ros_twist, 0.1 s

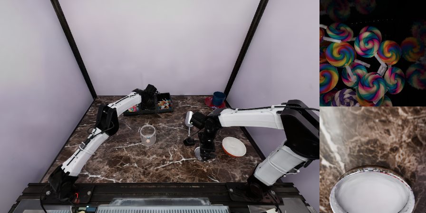R 186 -233 36, -3 -2 -100, 99 -16 -2, 93. L 553 77 25, 53 -8 -85, -1 -100 9, 21. Camera -173 2 651, 76 0 -64, 0 -100 0

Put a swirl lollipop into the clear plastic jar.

right_twist: {linear: {x: 0.000, y: 0.000, z: -0.011}, angular: {x: 0.01, y: -0.02, z: -0.01}}
right_gripper: {position: 0.094}
left_twist: {linear: {x: -0.014, y: 0.008, z: 0.020}, angular: {x: 0.02, y: 0.04, z: 0.00}}
left_gripper: {position: 0.017}
